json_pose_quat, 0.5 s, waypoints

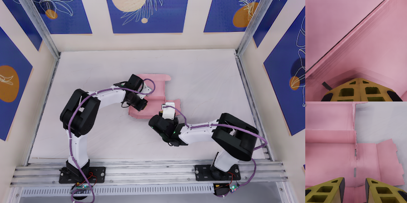R 281 -85 65, 87 -2 -50, -3 -100 0, 26. L 353 36 15, 19 -38 -91, -69 -71 15, 0. Camera -179 -11 955, 51 -1 -86, -2 -100 0
{"right": {"position": [0.281, -0.085, 0.065], "rotation": [0.005, 0.865, -0.013, 0.501], "gripper": 0.026}, "left": {"position": [0.353, 0.036, 0.015], "rotation": [0.143, 0.909, -0.356, 0.162], "gripper": 0.000}}

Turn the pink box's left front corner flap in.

{"right": {"position": [0.271, -0.117, 0.070], "rotation": [-0.157, 0.917, -0.076, 0.358], "gripper": 0.046}, "left": {"position": [0.345, 0.042, 0.007], "rotation": [0.136, 0.916, -0.351, 0.141]}}
